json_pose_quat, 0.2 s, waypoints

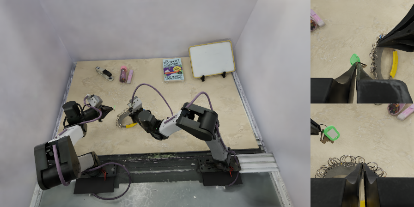R 295 141 83, 77 62 -17, 63 -78 -1, 2. L 291 241 119, 63 -75 -22, -77 -64 0, 2. Camera -149 13 879, 52 -2 -86, -4 -100 -1
{"right": {"position": [0.295, 0.141, 0.083], "rotation": [0.218, -0.723, -0.250, -0.606], "gripper": 0.002}, "left": {"position": [0.291, 0.241, 0.119], "rotation": [0.263, 0.707, -0.332, 0.567], "gripper": 0.002}}

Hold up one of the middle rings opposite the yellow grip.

{"right": {"position": [0.299, 0.141, 0.095], "rotation": [0.218, -0.702, -0.240, -0.634], "gripper": 0.000}, "left": {"position": [0.287, 0.233, 0.119], "rotation": [0.275, 0.695, -0.332, 0.575], "gripper": 0.000}}
